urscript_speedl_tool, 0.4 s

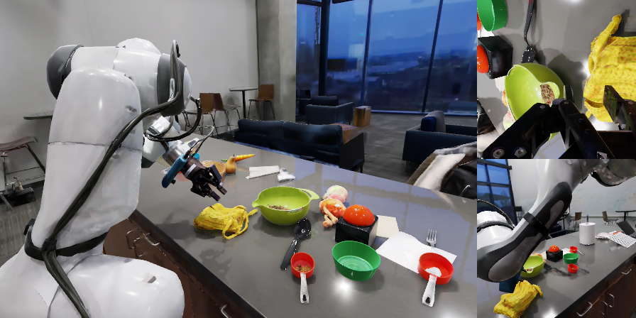R -88 407 822, 69 68 -22, -63 73 27, 38. Camera 537, -2 32 95, 100 6 0

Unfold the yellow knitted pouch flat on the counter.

speedl(in_tool([-0.028, 0.101, -0.095, 0.19, -0.04, -0.08]), a=5)
rq_move(146)
